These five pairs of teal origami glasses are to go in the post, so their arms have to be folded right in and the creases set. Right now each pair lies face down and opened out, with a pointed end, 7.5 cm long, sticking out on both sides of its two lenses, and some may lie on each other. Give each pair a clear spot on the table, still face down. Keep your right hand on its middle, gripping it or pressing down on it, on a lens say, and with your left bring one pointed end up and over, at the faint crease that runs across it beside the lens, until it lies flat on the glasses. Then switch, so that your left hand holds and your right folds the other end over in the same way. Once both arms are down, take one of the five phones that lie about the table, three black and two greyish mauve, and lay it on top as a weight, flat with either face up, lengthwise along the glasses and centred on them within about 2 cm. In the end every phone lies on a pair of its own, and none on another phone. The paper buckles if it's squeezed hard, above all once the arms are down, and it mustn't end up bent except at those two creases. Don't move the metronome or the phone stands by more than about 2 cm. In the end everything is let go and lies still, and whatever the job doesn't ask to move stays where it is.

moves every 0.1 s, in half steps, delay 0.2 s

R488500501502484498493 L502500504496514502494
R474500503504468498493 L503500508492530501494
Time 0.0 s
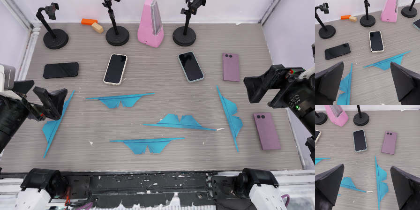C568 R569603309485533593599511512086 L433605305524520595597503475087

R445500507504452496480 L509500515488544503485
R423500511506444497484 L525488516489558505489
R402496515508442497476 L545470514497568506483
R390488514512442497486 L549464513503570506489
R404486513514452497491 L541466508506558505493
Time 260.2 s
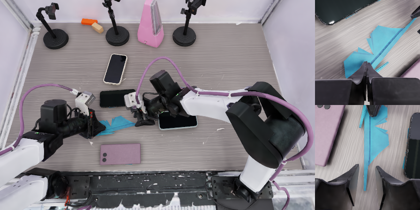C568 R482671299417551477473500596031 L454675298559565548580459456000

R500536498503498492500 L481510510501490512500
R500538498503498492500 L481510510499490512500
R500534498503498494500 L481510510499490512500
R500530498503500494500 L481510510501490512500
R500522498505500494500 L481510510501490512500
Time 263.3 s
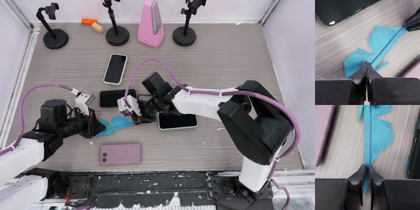C568 R481675299429567479472500596008 L454675298559565548580459456000

R500480504523508452500 L481510508499490512500
R498480504521508450500 L481510508499490512500
R496482504519508452500 L481510508499490512500
R494484501519506454500 L481510508499490512500
R496484504513506469500 L481510508499490512500
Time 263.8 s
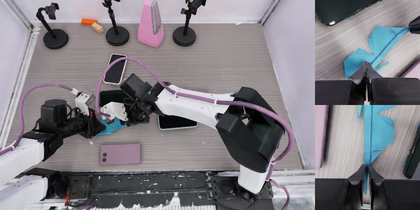C568 R481673299452587490472495596008 L454675298559565548580459456000

R498486504508506481500 L481510508499490512500
R500486504503506492528 L481510508499490512500
R497486506502506496528 L481510508499490512500
R495486508502506498523 L481510508499490512500
R487484513504506502500 L481510508499490512500
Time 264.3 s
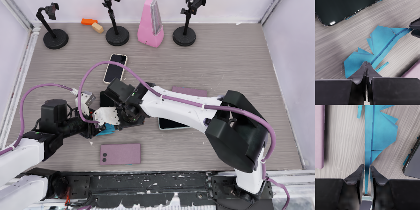C568 R482673297465594494471495596034 L454675298559565548580460456000

R510482519499518512500 L481510508499490512500
R540484522492530519500 L481510508499490512500
R544488520492528519500 L481510508499490512500
R554480525492532523500 L481510508499490512500
R537468532495532528500 L481510508499490512500
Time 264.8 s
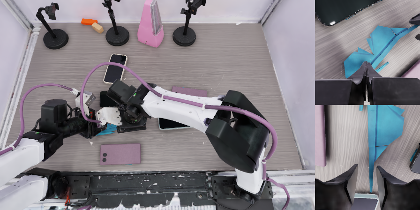C568 R488676297467594494480499598035 L454675298559565548580460456000

R536470526495530528500 L481510508499490512500
R522472518498520524500 L481510508499490512500
R512476517495526528500 L481510508499490512500
R509480515493532529500 L481510508499490512500
R507482511494528526500 L481510508499490512500
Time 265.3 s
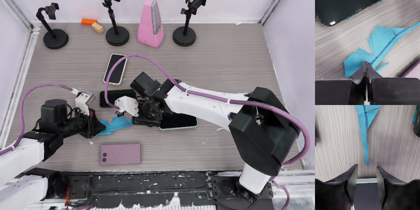C568 R496674301459591498498501600035 L454675298559565548580460456000

R500476520493534527500 L481510508499490512500
R490472525495538532500 L481510508499490512500
R486474519493546533482 L481510508499490512500
R487476515491550535482 L481510508499490512500
R483474514491552535469 L481510508499490512500
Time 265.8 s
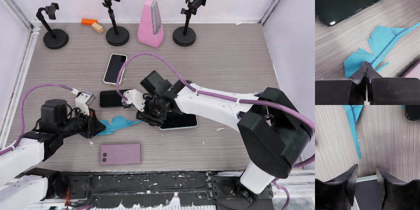C568 R499675302452588502519508598031 L454675298559565548580460456000

R481472514492552537481 L481510508499490512500
R480472516492552537490 L481510508499490512500
R478472518492554537500 L481510508499490512500
R478472522495554536500 L481510508499490512500
R478472524495556536500 L481510508499490512500
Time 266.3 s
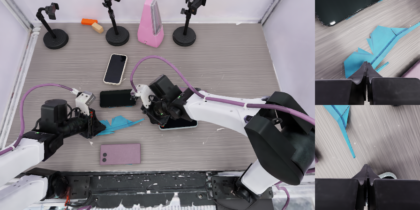C568 R498676301444582511546520587000 L454675298559565548580460456000

R480472524497556534500 L481510508499490512500
R480470524497556534500 L481510508499490512500
R479470526499558534500 L481510508499490512500
R479470526499558534500 L481510508499490512500
R482470522503542528500 L481510508499490512500
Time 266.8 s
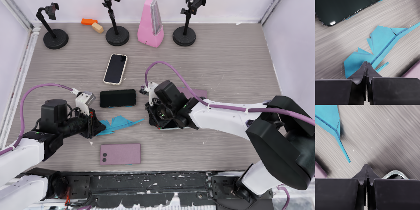C568 R496677301440577523568533565000 L454675298559565548580460456000

R484470519506526523500 L481510508499490512500
R488470517508514517500 L481510508499490512500
R491472515511508513500 L481510508499490512500
R493474513511504511500 L481510508499490510500
R493474511511502511500 L481510508499490510500
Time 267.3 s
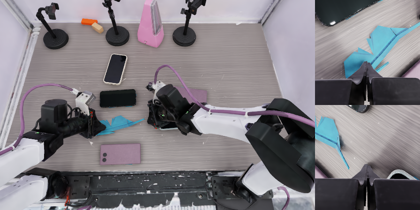C568 R494676302440573531576540552000 L454675298559565548580460456000

R493476509509502509500 L481510508499490512500
R493480509507500509500 L481510508499490512500
R495488508506500505500 L481510508499490512500
L481510508499490510500
R502504500 L481510508499490510500
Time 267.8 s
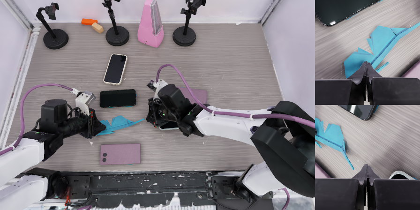C568 R493672304436568536574542553000 L454675298559565548580460456000

R504504498 L481510508499490512500
R504504498 L481510508499490512500
R502504498 L481510508499490510500
R502504500 L481510508499490510500
L481510508499490510500
L481510508499490510500
R488504499 L481510508499490510500
R472508499498502498500 L481510508499490510500
R466488497 L481510508499490510500
R462470494500500500500 L481510508499490510500
R462456498 L481510508499490512500
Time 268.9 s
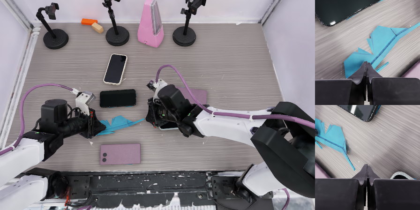C568 R492673303437569536574541553000 L454675298559565548580460456000

R462454500 L481510508499490510500
R452470495498504500500 L481510508499490510500
R443488490 L481510508499490510500
R435498488 L481510508499490510500
R435512488494504497500 L481510508499490510500
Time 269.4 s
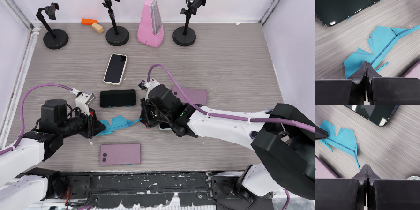C568 R485668301436568536574541554000 L454675298559565548580460456000

R434516492496504498500 L481510508499490510500
R432512496 L481510508499490510500
R440516498500504502500 L481510508499490510500
R446522501 L481510508499490510500
R459526504 L481510508499490510500
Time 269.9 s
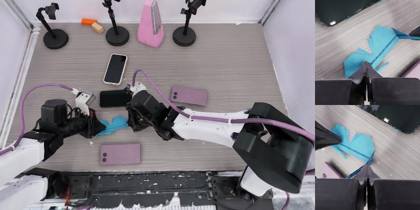C568 R474671298437569535574540554000 L454675298559565548580460456000

R465522511 L481510508499490510500
R473516511 L481510508499490510500
R479514512 L481510508499490510500
R485520507500502502500 L481510508499490510500
R492528503 L481510508499490510500
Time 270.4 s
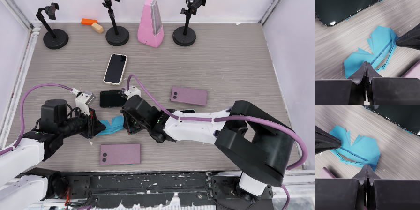C568 R471675298437569535574541553000 L454675299559565548580460456000

R492498503502502502500 L481510508499490510500
R492468503503502506500 L481510506499490510500
R492454503505502509500 L481510508499490510500
R511424493502502502500 L487486527509492507500
R534400481496502496500 L493462548520492504500
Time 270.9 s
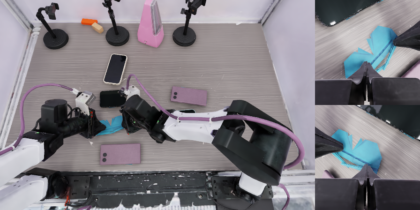C568 R470674298435567536573542554000 L454675299559565548580460456000

R545412474495500491500 L495452552524492502500
R543440474495500493500 L495444552528492503500
R536476479495500491500 L500440546528496499500
R534504481493502489500 L506438543528500497500
R534512481493502489500 L509442537525502494500
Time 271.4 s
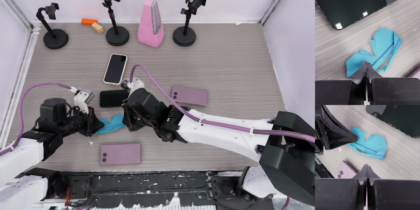C568 R474657296434565537572543555000 L452673302554565554584465458000

R532506483495502493500 L509444533523502494500
R525496486 L511442533523502494500
R523490488 L511442533525502494500
R521492490 L511444533523502494500
R517498492 L511450529521502494500
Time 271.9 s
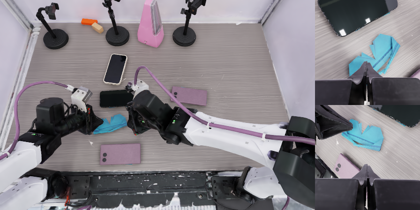C568 R478657293435567536573541554000 L452670303554561558584468456000

R513502495 L511454527519504494500
R510506497496502496500 L511454527517504494500
R510506497496502496500 L512456525517504494500
R508506497 L511456527517504494500
R508504497 L511456527517504494500
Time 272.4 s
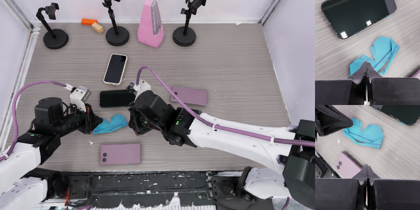C568 R479656293435567536573541554000 L452669304554560559584468456000

R506504499 L512458523515504493500
R504502498 L510468517513504495500
L507482509506504497500
L506494503
hold
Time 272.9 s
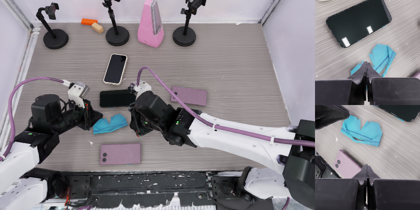C568 R480657292437569535574541553000 L453663307555555563583470453000

hold
L500504498
L500504498
L500504498
L500504498
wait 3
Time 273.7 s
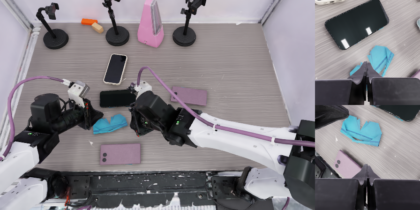C568 R481657292437569536575541553000 L453663307556555562582469452000

R512472505502498496514 L502490520499494508523
R523444508507500493510 L504478543496488516523
R523436508507500493509 L501476548496486516520
R538434518513498493520 L492488562494480518525
R556448527513498491521 L486508565490476517523
R577466532513498485515 L489516571486476519516
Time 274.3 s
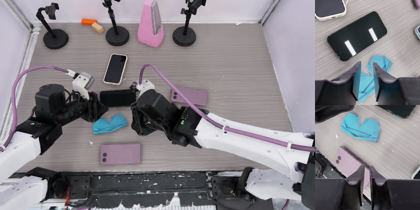C568 R484650292438569537575539553016 L456657315553555564584476451030

R589480531512498483517 L492512580490478517521
R594496525510494483516 L492506584493478515520
R597510519508494481512 L490506583494478516514
R599520515504492480516 L490510583494478516521
R593520513504490482515 L492510582495478514521
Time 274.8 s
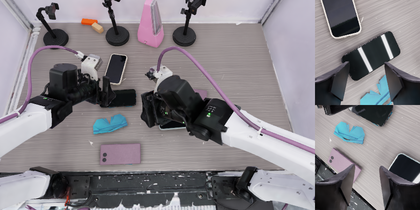C568 R500643299443568546579530553046 L457659332543563565589482459066

R589518513503488486510 L492510580493478513515
R589516513503488486515 L490512579493478513500
R587516510503486486515 L493514578493478515500
R583514510501486488511 L491518573491478515500
R584516508501486488511 L489528569490476517500
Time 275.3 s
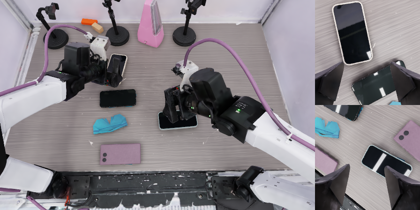C568 R519643305449570551582522553075 L459659350534565568593488465086

R582516508501484488510 L488536565490474517500
R580516508501484488507 L486542561490472517500
R580516508501484488500 L484546539491476515500
R578516507501484490500 L480544518493478513500
R578516505501482490500 L478542502493480511500
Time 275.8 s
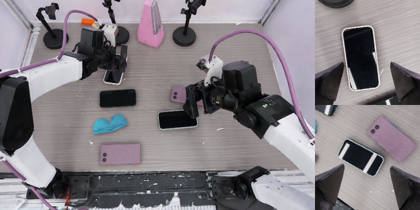C568 R537643310454570554584514552085 L461664365523569569596495473086

R570516505503482490500 L480528500495482508500
R558514504503482492500 L484518500497486506500
R544510500503482494500 L486506501500488504500
R534510499500482496500 L486500503500488502500
R526508498500484496500 L488500503500490502500
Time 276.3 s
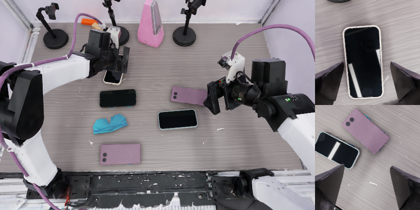C568 R553644314459571557585506553085 L460669365517572567597499477086

R512508499500484498500 L488500503500490502500
R506506501500486498500 L488500501500492502500
R506504501500488500500 L490502499500494502500
R508506501500490500500 L494502497
R510506503500492500500 L496504498
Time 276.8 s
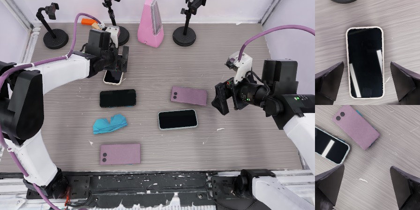C568 R558644315460571558583501556085 L459669366514571569598499480086

R508506503500490498500 L498504496
R508506503500490498500 L500504496
R504506502500492500500 L500504496
R500506500500492502500 L500504496
R494506499498492504500 L500504496
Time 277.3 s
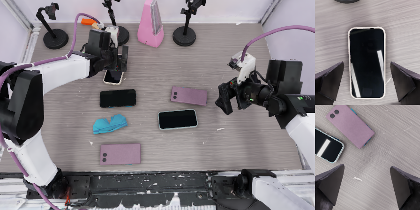C568 R562644315462571559583497556085 L458669366513571569598500482086

R492506499498492504500 L500504496
R492506497498492504500 L500504496
R492506499498492504500 L500504496
R494506499498494504500 L500502496
R494506497496496504500 L500504496
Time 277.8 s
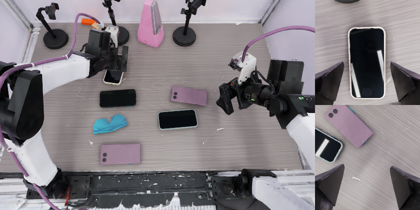C568 R562644316462571559582497557085 L458669366513571569598500482086

R496506498 L500504496
L500504496
L498502496
L500504496
L500502498
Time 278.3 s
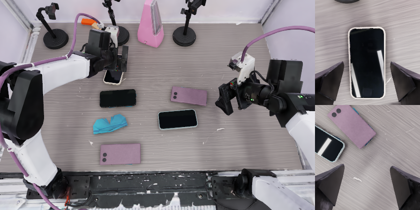C568 R561645315459571557581499559085 L458669366513571569598500482086

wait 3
R502496502
R502498502
R502498502
R500496504
R500496504
R500496504 L502510502
R500496504 L502520504
R500496504 L501528506
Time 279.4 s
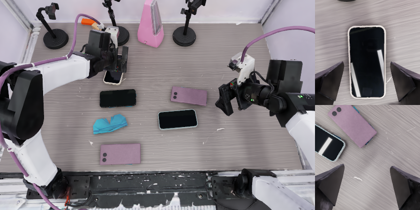C568 R561645315459572556581500559085 L458669365513572568598500482086

R500496504 L502534504498500500500
R500496504 L500534502
R500496504 L500528502496500500500
R502496504 L500518504
R502496502 L500518504
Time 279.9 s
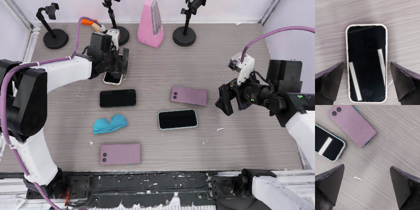C568 R561645315459572556581500559085 L458673365513573567598500482086

R502498502 L500518504498500500500
L500516504
L500512504
L500508504
L500506504
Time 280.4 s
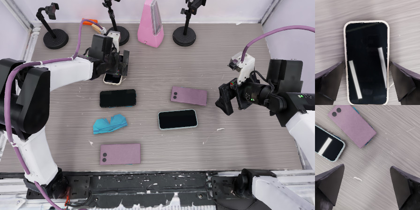C568 R561645315459572557581500559085 L458676365512574566598500482086

L500506504
L500506504
L500506504
L500506502
L498506500
L498506500
L496506498
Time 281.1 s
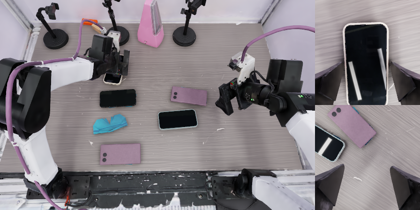C568 R561645315459572557581500559085 L459676366513573567598500481086

L496506498
L496506498
L498506496
L498508496496498502474
L498510496496498502474
L496510496496500502482
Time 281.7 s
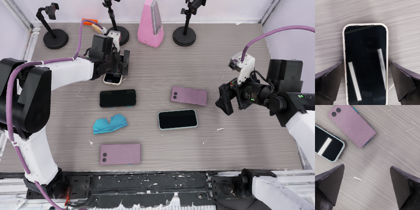C568 R561645315459572557581499559085 L459676366513573567598499481079

L496510496496500502486
L498474500502500500486
L500438504510500497486
L500422496508508497490
L501406488508518499490
L505400464508534497490
L505398452515546495490
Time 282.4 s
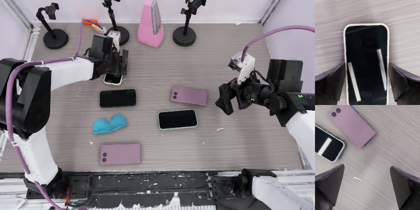C568 R561645315459571557581499559085 L459675364514575565598499480075

L504404436517550494490
L507416428519552494490
L511426443521546494490
L514432441521544494490
L514436441521544494490
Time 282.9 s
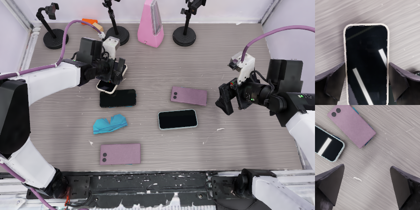C568 R561645315459571557581499559085 L458670349530577556590496457075

L512438435521544494490
L511438429521544492490
L511440427521544492490
L511444423519544492490
L513448449519534492490
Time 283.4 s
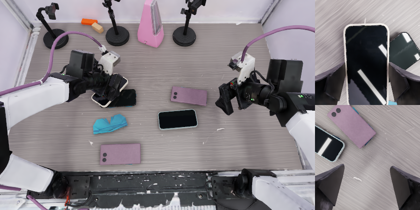C568 R561645315459571557581499559085 L459668333543576548578495438075

L513454447517534492490
L512458439517536494490
L511462425515540493490
L512464417515546493490
L513466423515548491490
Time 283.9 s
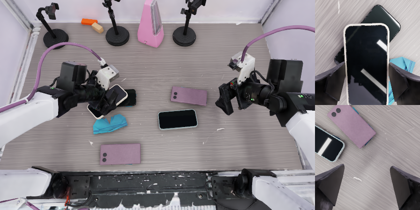C568 R561645315459571557581499559085 L459666318552576540566495425075

L515474429513546491490
L513476451511534491490
L512478461511534491490
L513480467511532491490
L511482465511534491490
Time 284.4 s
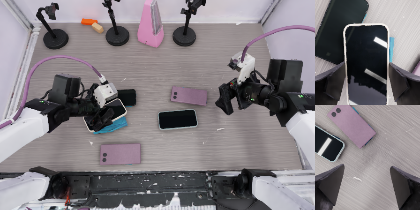C568 R561645315459571557581499559085 L459665306559575529549495413075

L513482467511532491490
L512478475511526489490
L514482483511522489490
L513486487511520489490
L513490489511520489490
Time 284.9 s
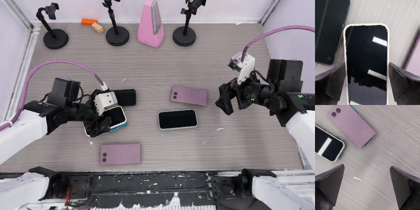C568 R561645315459571557581499559085 L460666301563575520537494407075

L513492491511518489490
L513494493509516489490
L513490495507514489490
L512486499507510489490
L514484501509508489490
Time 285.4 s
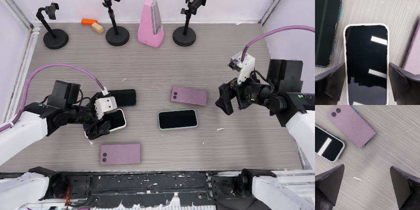C568 R561645315459571557581499559085 L460668299564575517531495405075

L514482501509508489490
L514482499509508489490
L514480501509508489490
L512482503509506491490
L510482505509504493490
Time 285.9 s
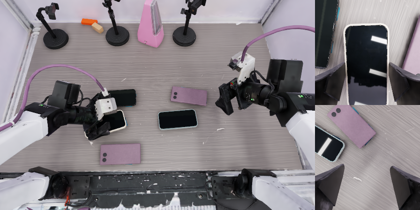C568 R561645315459571557581499559085 L460668298565574516529495404075

L507486507507502495490
L504492504
hold
hold
hold
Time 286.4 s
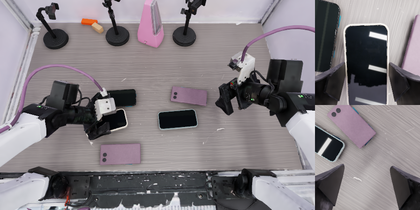C568 R561645315459571557581499559085 L461666299569571517527497404075

L498514500497500506490
L500528500497500510490
L498538500497500514490
L496548500494500518490
L494546499494500520490
L494538501496498520490
L492528503498498516514
